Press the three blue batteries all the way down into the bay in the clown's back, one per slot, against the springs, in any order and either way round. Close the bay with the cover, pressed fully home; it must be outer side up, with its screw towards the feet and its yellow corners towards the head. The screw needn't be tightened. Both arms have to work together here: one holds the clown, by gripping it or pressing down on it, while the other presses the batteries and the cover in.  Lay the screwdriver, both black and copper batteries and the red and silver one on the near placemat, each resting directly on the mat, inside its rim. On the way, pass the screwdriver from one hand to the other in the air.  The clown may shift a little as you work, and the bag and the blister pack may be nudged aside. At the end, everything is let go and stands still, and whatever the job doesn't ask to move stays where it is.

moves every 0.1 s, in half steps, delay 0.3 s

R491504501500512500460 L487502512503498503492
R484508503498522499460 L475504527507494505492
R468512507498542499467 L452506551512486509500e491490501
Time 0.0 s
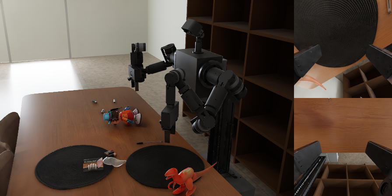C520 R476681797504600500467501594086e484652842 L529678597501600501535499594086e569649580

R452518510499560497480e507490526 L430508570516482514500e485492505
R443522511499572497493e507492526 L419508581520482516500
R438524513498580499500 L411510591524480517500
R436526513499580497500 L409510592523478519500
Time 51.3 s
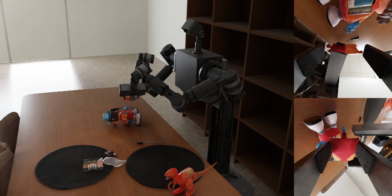C520 R474670715483572433514434426045e497672796 L472665712486566574402499483075e538637622

R489510490519496507490e468464495 L460468469484530556500
R478520479536492513490 L448472473481534563500
R470528470551490517490 L443478471479536569500
R469526469556488516490 L441490470475536570500
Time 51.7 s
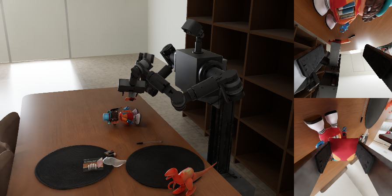C520 R474671714482575436516438423045e494669795 L470656703482567572402482493075e538632617

R469526469555488514490 L438500467471536568500
R480522478537492509490 L439522469472532564500
R490516488520496503490 L443544471474530561500e509546499
R495520496511498498490 L448578473473524550500e512560502
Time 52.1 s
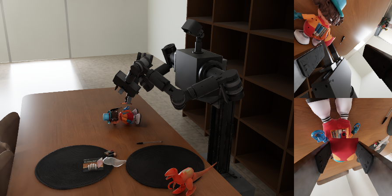C520 R467677709477591467528473408045e488653784 L458652697467566568428436527075e538631616

R499522497505498498490 L448602473477514540500
R500514500 L457604478481512536500
R500502500 L463600480482512532500
L473572486488508521500
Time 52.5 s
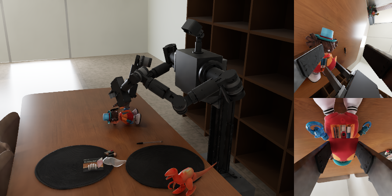C520 R464682707476595481531489406045e489645776 L445664690452562562469422554074e540639615

L484544492493504512500
L492520497495502507500
hold
hold
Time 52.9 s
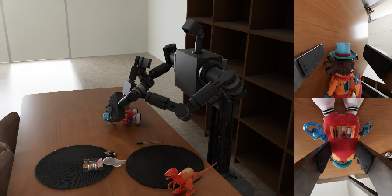C520 R464683707476595481531489406045e489645776 L438683686444558559489424564074e543649616

hold
L495508513
L490514526
L480524537500500500490
L469532544500500500490
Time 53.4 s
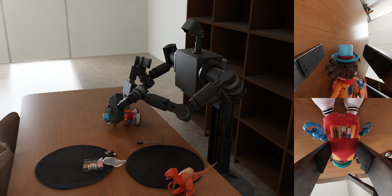C520 R464683707476595481531489406045e489645776 L437685686444558559491425565074e543649617

L474526535502500501493
L482514525502500501495
L490506511500500500475e489476517
L497500503500500500476e496484501
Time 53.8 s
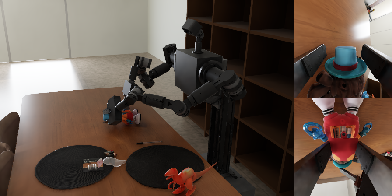C520 R464683707476595481531489406045e489645776 L433691694444558559491425566065e540647626

L500498500500500500493
L500500500500502500493
L500500500500502500493
hold
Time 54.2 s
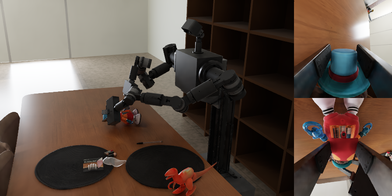C520 R464683707476595481531489406045e489645776 L431692696444558559490424565046e538644630

hold
hold
hold
hold
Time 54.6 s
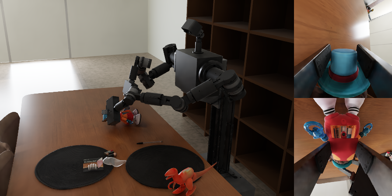C520 R464683707476595481531489406045e489645776 L431692696444558559491425565046e538643630

R513508500505502498490
R523516502508502495490
R517516500508500496490
R508514501506500496490
R504510501506500496490
R502508501
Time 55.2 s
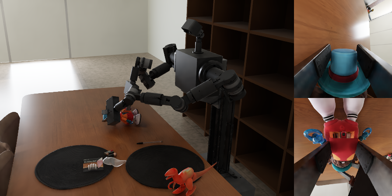C520 R467685707478596484531492405045e490645774 L431692696444558559491425565046e538643630

R500506500
R498504499
R500502500500500500514
R500500500500500500508
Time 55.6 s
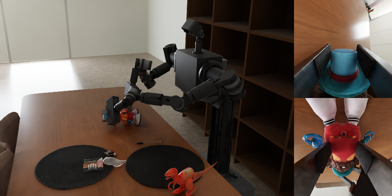C520 R468687707480597488530495405045e491644773 L431692696444558559491425565046e538643630

hold
hold
hold
hold
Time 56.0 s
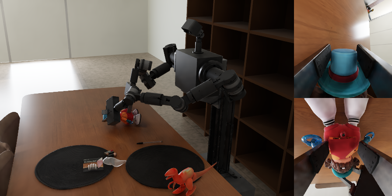C520 R468687707480597488531494405054e491644773 L431692696444558559491425565046e538643630

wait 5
R500490500
R502478501
R494474498496500501500
R489478494491500501500
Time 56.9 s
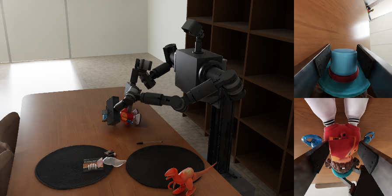C520 R468687707480597488530494405054e491644772 L431692696444558559491425565046e538643630

R484484492489500502500
R477490492486498503500
R486496497491498501461
R496500501498500499461
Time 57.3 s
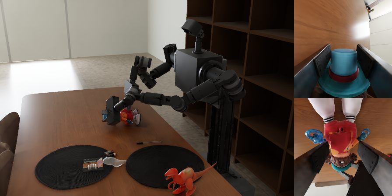C520 R467683706480597484531491405054e492644772 L431692696444558559491425565046e538643630

R500500500500500500484
hold
hold
hold
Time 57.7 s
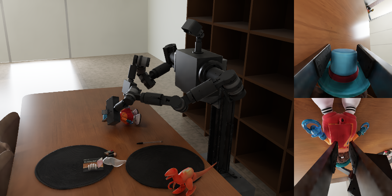C520 R464682706479596479531486406018e490645774 L431692696444558559491425565046e538643630

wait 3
R500506500
R498510499
R498512499
R500514500
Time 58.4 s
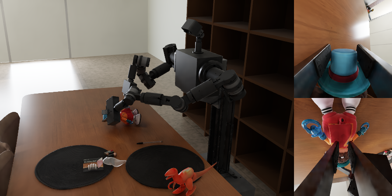C520 R464682706479596479531486406016e490646775 L431692696444558559491425565046e538643630

R500514500
R498512499
R498512499e493498508
R500514500e492500510
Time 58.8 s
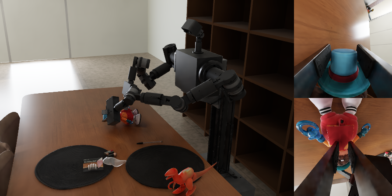C520 R464684705480596479531486406016e491647775 L431692696444558559491425565046e538643630

R500512500
R498508499
R498506499
hold
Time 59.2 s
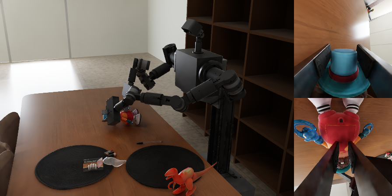C520 R464687705479595478532486406016e490648776 L431692696444558559491425565046e538643630

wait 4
R502504501
R502504501
R500504500
R500504500
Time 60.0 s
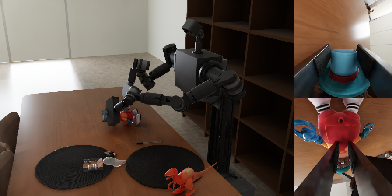C520 R464687705479595478532486406016e490648777 L431693696444558559490424565046e538643630

R500504500
hold
R500504500
R500504500
R500504500
R500504500
R502504501
R500504500
hold
R503504499
R500506500
R500508500
R501506498
R500506500
R500508500
R500506500
R500506500
R500508500
R500506500
R500506500
R500506500
R501506498
R501506498
R500508500
R500508500
R501496498
R503488499
R502490501505502508500
R500492500510504519500
R500494500511502523500
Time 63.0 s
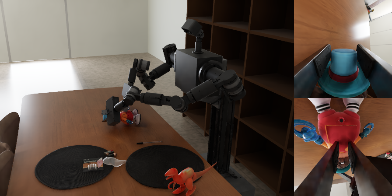C520 R464687705479595478532486406016e490648776 L431693696444558559490424565046e538643630

R500494500511502521500
R500500500509502512500
R501508498
R499510502
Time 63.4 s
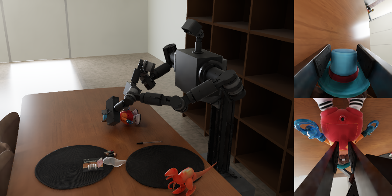C520 R463686705466593486531496405016e492646773 L431692696444558559491424565046e538643630

R498508506
R496506505
R499506504
R499504502
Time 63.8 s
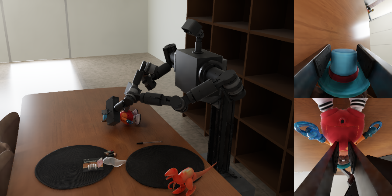C520 R464686705463592488531500405015e493646772 L431692696444558559491424565046e538643630

hold
hold
hold
hold
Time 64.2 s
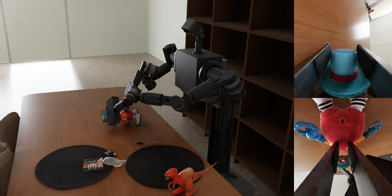C520 R464687705463592487531499405015e493647773 L431693696444558559490424565046e538643630

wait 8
R499504504
R499508504
R499506504
R497506503
R497506501
R499506502
R497506501
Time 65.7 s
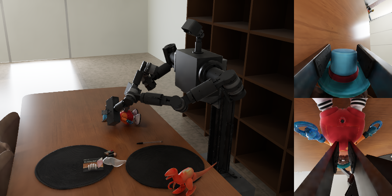C520 R464687705462592487531499405015e493647773 L431693696444558559490424565046e538643630

R497504501
R497506501
R499506502
R499506502
R497504501
R497506501
R499506502
R497506501
R498490506
R497476508
R483476534504494495517
R470480559505488491517
R456486586509486488500
R446488602512482485500
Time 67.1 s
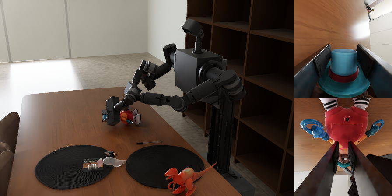C520 R463685708464593488532500405022e491646774 L431692696444558559491425565046e538643630

R444494607511482483500
R444500607508482484500e474506559
R444516605508482484500
R447530604508482484500
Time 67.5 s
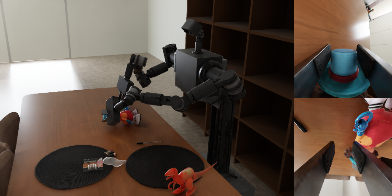C520 R453682727475596491544503410032e483645786 L431692696444558559491425565046e538643630

R450544597507484486500
R455554588507486486500e498518542
R467546567505488487500e501516522
R477536547503492491500
